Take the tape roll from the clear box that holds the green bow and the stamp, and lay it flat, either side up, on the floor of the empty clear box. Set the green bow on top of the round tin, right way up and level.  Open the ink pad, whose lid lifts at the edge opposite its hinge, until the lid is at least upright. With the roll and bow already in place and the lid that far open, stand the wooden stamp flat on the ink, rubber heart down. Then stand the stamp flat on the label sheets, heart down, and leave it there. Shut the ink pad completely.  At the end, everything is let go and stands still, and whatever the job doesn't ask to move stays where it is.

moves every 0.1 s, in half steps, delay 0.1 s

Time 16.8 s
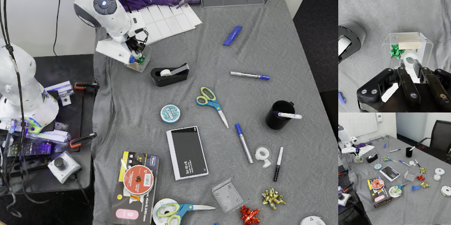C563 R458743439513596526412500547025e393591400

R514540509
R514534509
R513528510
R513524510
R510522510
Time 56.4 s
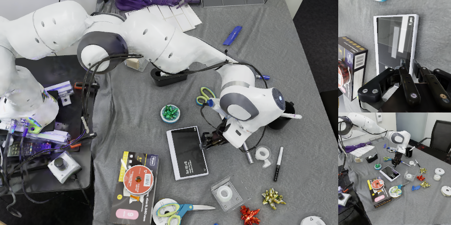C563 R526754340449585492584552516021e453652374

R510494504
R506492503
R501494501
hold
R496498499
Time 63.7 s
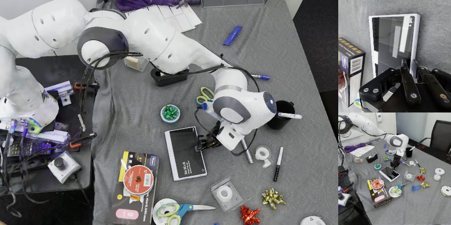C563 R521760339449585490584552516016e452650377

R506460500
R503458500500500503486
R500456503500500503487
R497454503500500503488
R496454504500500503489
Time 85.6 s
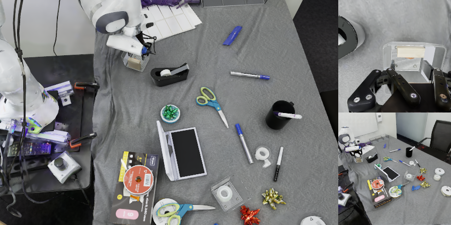C563 R459753440500600500407500536060e404595402

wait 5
R497498497
R496496493
R492496486
R489496480
R486496472
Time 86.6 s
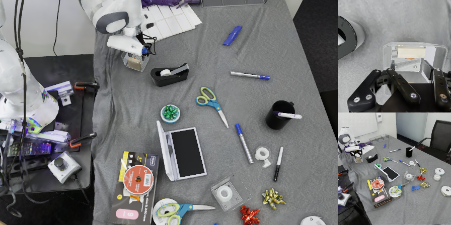C563 R459753439500600500407500536060e405596402

R486494466
R489492469
R492488472
R495486480
R496484484
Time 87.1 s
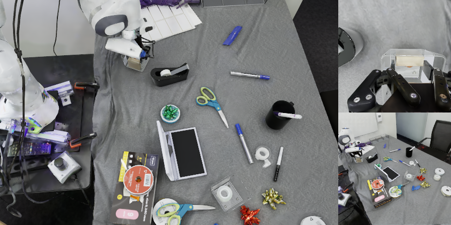C563 R457755436498600498407499536060e405596402

R497484486
R499484487
R499486487
R497486489
R497490491
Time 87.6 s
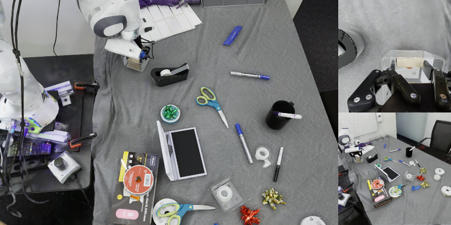C563 R457754435499600499407499536060e404595401

R499494496
hold
hold
R501504501
R501504501
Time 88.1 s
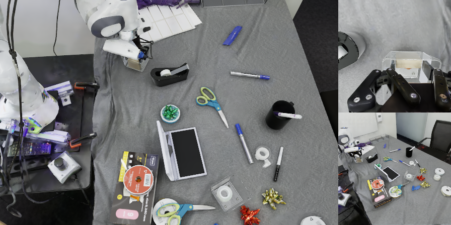C563 R457752434500600500407500536060e403594399

R501504501
R501504501
R501504501
R501504501
R501504501
R501504501
R501504501
R501504501
R501504501
R501504501
R503502503
R503502503
R503500503
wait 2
R501500501500500500460
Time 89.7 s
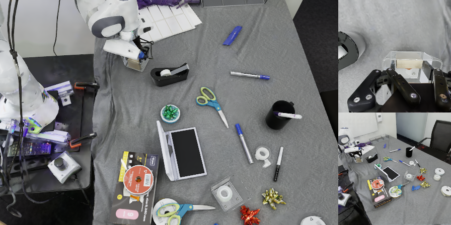C563 R457753434500600500407500536060e403594400

R500500500500500500460
R500500500500500500460
R500500500500500500460
R500500500500500500460
R500500500500500500460
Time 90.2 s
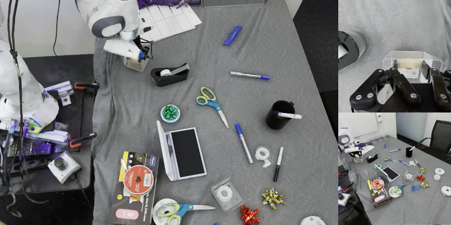C563 R457753434500600500407500536051e403594400

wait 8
R500488503496500501490
R501476504491500503490
R503454511483500508490
R503434517474502511490
R505410523466502514490
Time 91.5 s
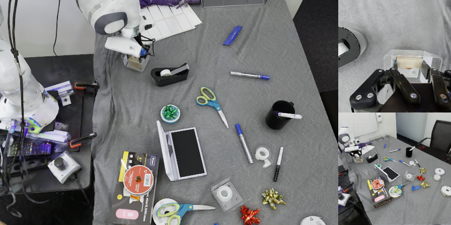C563 R458751435498600495406500534051e402594400

R508392523459504515490
R508382511455504514490
R510378499452504514490
R524400468457506511490
R539422443462506509490
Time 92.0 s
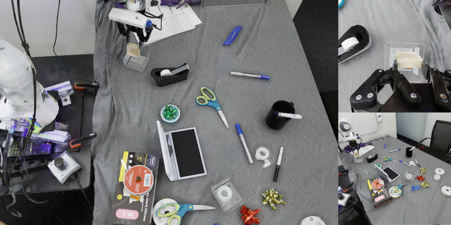C563 R458734440488595471406498534051e398592401

R566452402466508508490
R587472371467508509490
R602486353467508512490
R610492346469508514490
R612492346469506514490
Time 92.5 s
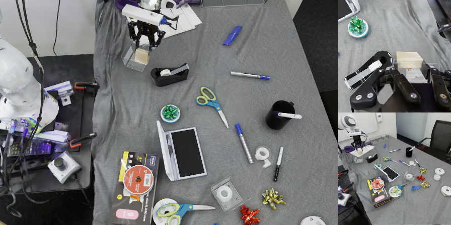C563 R471726422480587455408499538051e403595401

R609492349469506514490
R605490350467504515490
R605488350467504515490
R601488349467504515490
R598488346467506515490
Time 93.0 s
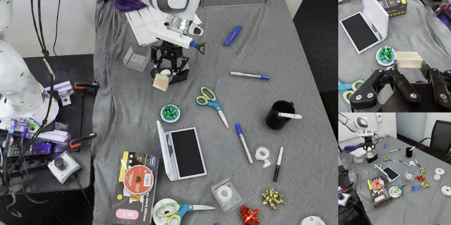C563 R490726393472577442409499542051e416603403

R590486340467506515490
R583486336466506517490
R571488335466506517490
R560490338467506515490
R549500361472506514490
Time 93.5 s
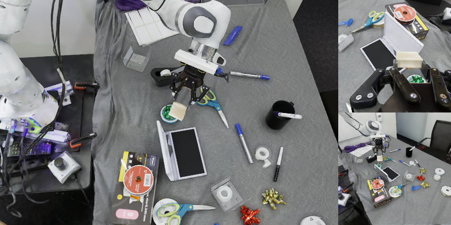C563 R505726363464563431411499546051e429615403

R541508382476506512490
R532520413480504511490
R528530431483504508490
R522540451486502508490
R520548463487502507490
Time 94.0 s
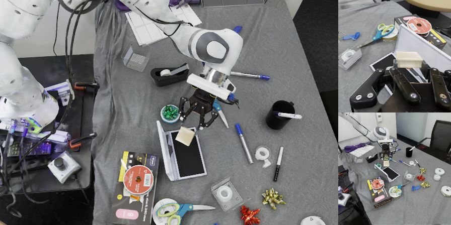C563 R510732344459554426412499548051e439628401

R519552471490502504490
R519558476491502503490
R516550482494502503490
R514542486
R513522490
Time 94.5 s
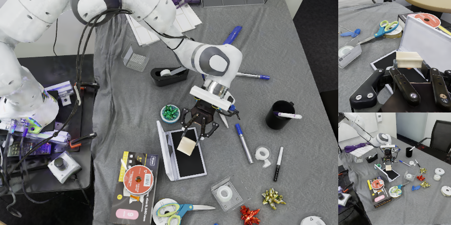C563 R512743339458548423412498547051e444638401

R511508492499506496490
R510496496500506494490
R507492496501506496490
R503492497501506496490
R503494497500506497490
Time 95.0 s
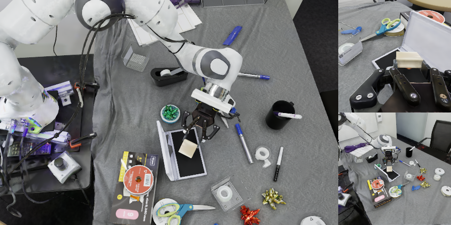C563 R513746339458547422412499547051e445642400

R499494499500506497490
R497494500500506497490
R496494501
R494494503
R496496504
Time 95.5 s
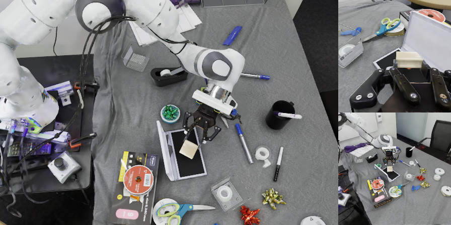C563 R514746338457548424413500549051e446642399

R496496504
R497496503
R499496501
R497496500
hold
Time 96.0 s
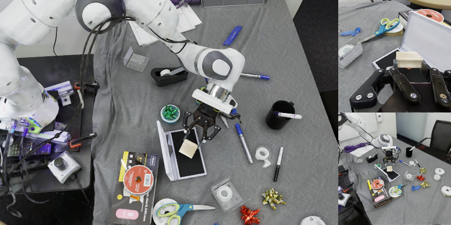C563 R513746338457548424413500549051e446642399

hold
hold
R496500499
hold
hold
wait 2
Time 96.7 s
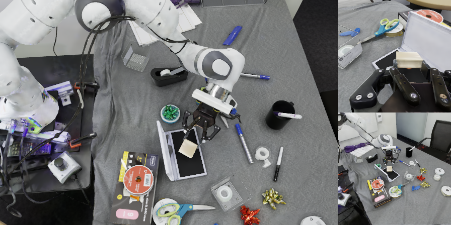C563 R513745338456548424413500550051e446642399

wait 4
R503514500
R501524499
R503534497
R504544496
R507546493
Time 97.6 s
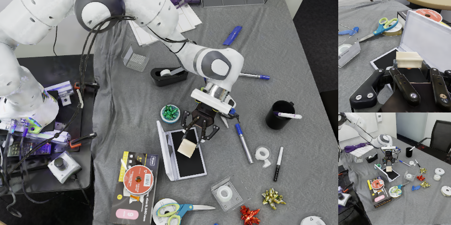C563 R512746339456548424413499549051e446642399

R509548492
R511546492
R514544492
R516538493
R518534493
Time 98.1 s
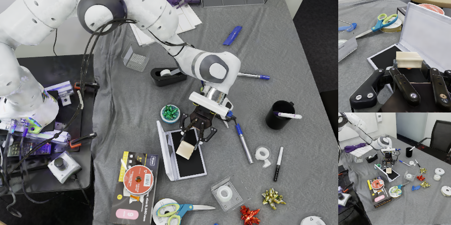C563 R511751339457548424413499549051e446644399

R518528493
R517526495
R517524495500500497521
R517522495500500497521
R517522495500500497521
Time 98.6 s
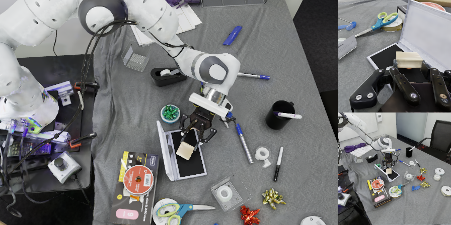C563 R511753339457548424413499549054e447645399

R517522495500500497514
R516520496499502499505
R511516497
R506510500
hold
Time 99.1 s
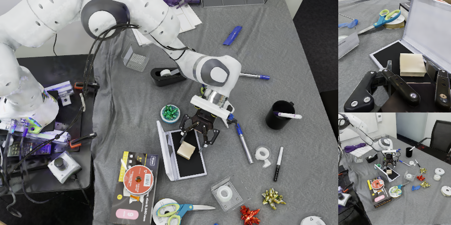C563 R513756338457548423413500549072e448648398

R499494504
R496490504
R496490501
R494494500
R494496500
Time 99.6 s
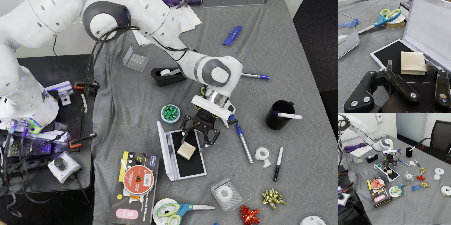C563 R514756338457548424413500549072e448650398

R496496501
R497496500
R497498500
R497498500
hold
R497498500
hold
hold
R497498500
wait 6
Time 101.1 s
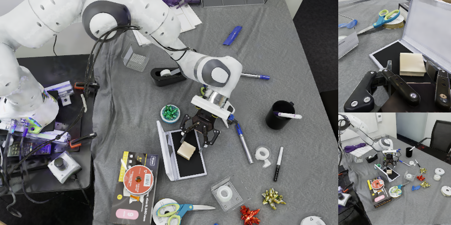C563 R513755338456548424413500550072e448649398

hold
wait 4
R501502499509498494500
R499502499516500490500
R493502496530500482500
R489500494541504477500
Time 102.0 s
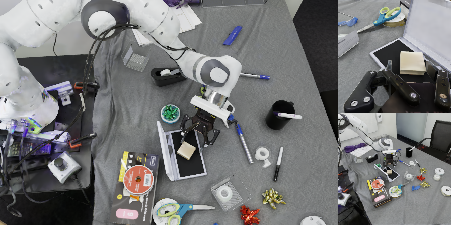C563 R513756338459552425413500549072e447646398

R483496491548504475500
R477494494553504474500
R476496498553504474500
R475496502553504474500
R476498507550502477500
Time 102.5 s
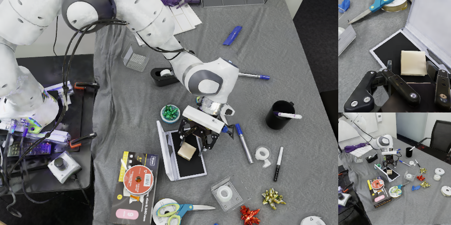C563 R513757336468576443414502551072e444629390

R479500507544502479500
R483502505536500482500
R486504505530500485500
R491510506521498490500
R494516506514498495500
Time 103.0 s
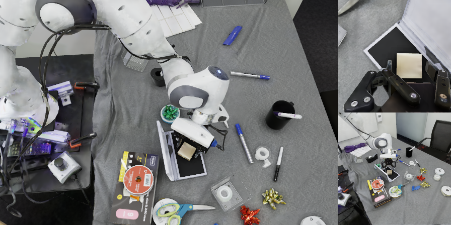C563 R510757336478590463415501553072e439618380

R500518506509498497500
R501518504507498499500
R504514501
R506510497
R507510496
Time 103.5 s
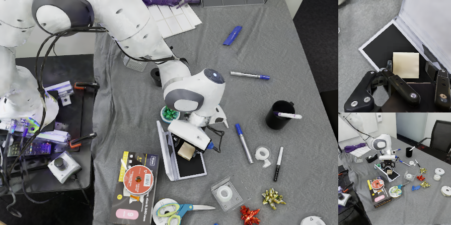C563 R509759337480592467415500553072e438617378

R507508496
R507508496503498500460
R506508494501498499460
R506506494500498500460
R504506499500500500460
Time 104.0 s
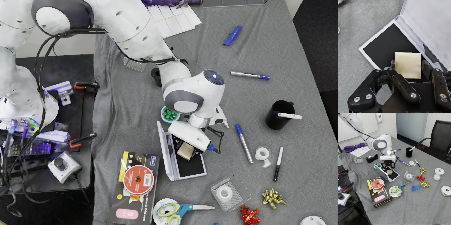C563 R509759336480593468415500552055e438617377

R503506500500500500460
R503506500500500500460
R503506500500500500460
R503506500
R503506500
R503506500
R503506500
R503506500
R503506500
R503506500
R503506500
R503506500
R503506500
R503506500
R503506500
R503492500
R503476500
R507452502
R510430502
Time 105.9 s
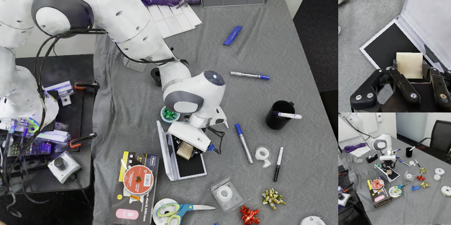C563 R510759336481593468415500552051e438616377

R515392504
R518360510
R508350528499506504490
R494356548499510504490
R471388590499520504490
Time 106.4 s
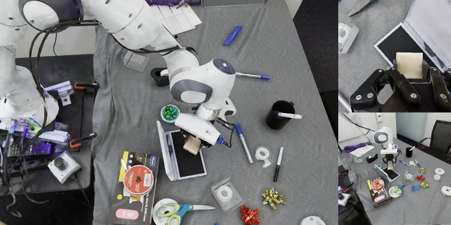C563 R515744338481593469415500552051e434611377

R450420624497530503490
R436450652497538503490
R426468667497544503490
R420476667496546501490
R420476664494548503490
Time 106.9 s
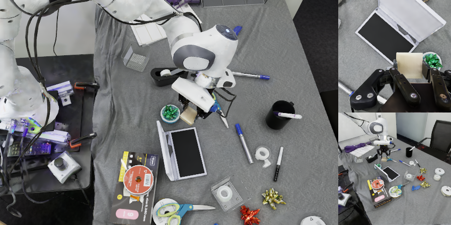C563 R511734364475593474425499566051e427605383

R420472659494548503490
R422470657494548503490
R422470655493548501490
R423470653493548501490
R423472653493546501490
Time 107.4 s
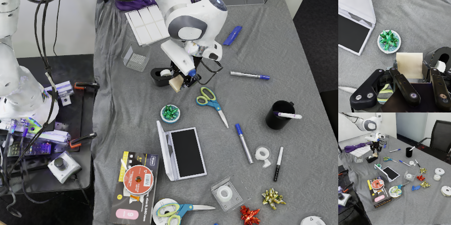C563 R501734398469593482445498584051e424604392

R424472652494546503490
R427472652494546503490
R432472650491548503490
R434472650491548503490
R437474653491546503490
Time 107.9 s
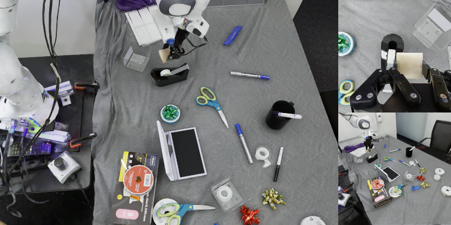C563 R489734431465593492469497595051e420604399

R440478653491546503490
R443482653490546504490
R446490653490546504490
R448494653490546504490
R456508638491542503490
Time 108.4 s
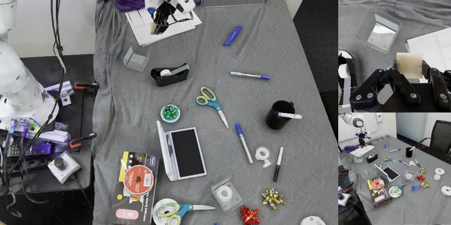C563 R478731463463593502495496600051e417606407

R466522623490538501490
R476544593492530500490
R482562570492524500490
R489580547493520501490
R494590531493516501490
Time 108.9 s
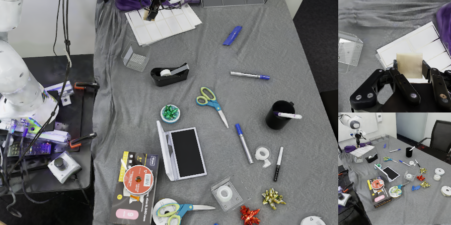C563 R471738485463592508513497599051e418612415

R498582518493512501490
R500570514492508500490
R500554511493506498490
R500542508493506498490
R498530507494506500490
